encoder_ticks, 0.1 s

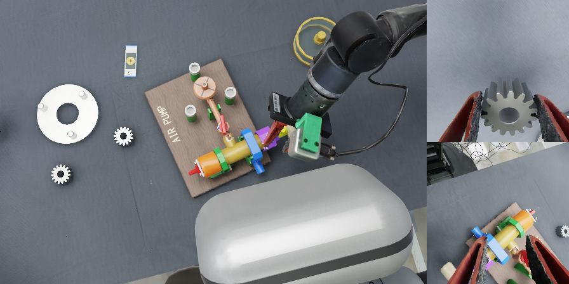R joints 40 139 -50 23 -59 -73, 274 -70 245, -37 52 -77, 48 82 32, 29. L joints -25 129 -112 6 73 -63, 485 490 56, 0 1 -100, 70 -72 -1, 42. Camera 166 75 1037, 17 -5 -98, -26 -96 0
2506,3632,1476,2307,1372,1215,29,1758,3514,778,2111,2884,1332,42

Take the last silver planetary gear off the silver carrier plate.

2506,3632,1476,2307,1372,1215,30,1761,3516,777,2114,2883,1332,0
